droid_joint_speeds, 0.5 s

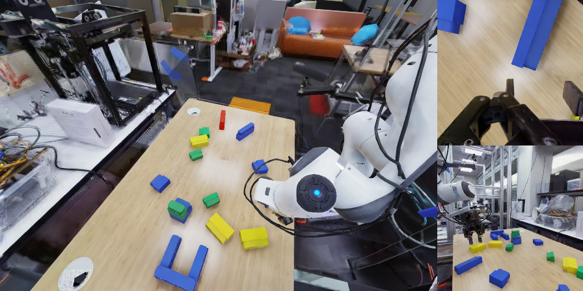R joints 17 -11 23 -155 -18 130 17, 292 164 96, -1 -39 -92, -57 76 -31, 58. Camera 452 489 696, 10 -69 -72, -98 -18 4

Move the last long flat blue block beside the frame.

[-0.04, -0.02, -0.01, -0.06, 0.09, -0.07, 0.23, 0.33]
